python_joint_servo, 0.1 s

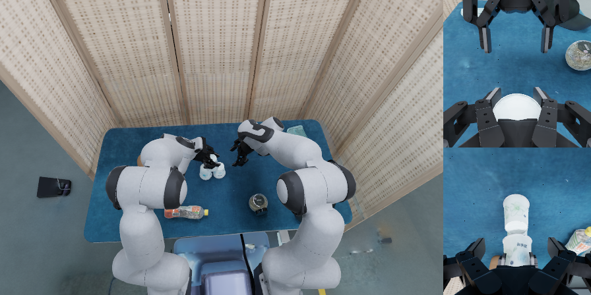R joints -8 18 19 -122 42 133 19, 546 -47 164, -6 57 -82, -100 -9 0, 85. L joints -10 17 1 -127 -74 129 89, 536 35 154, 8 -76 -64, -100 -10 0, 46. Camera -111 25 1256, 55 -1 -84, 0 -100 1
right.servo_j([-0.136, 0.310, 0.328, -2.128, 0.737, 2.325, 0.328])
right.gripper.move(0.085)
left.servo_j([-0.167, 0.297, 0.017, -2.223, -1.288, 2.248, 1.547])
left.gripper.move(0.046)

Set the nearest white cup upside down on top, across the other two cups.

left.servo_j([-0.168, 0.319, 0.013, -2.211, -1.299, 2.255, 1.557])
left.gripper.move(0.049)
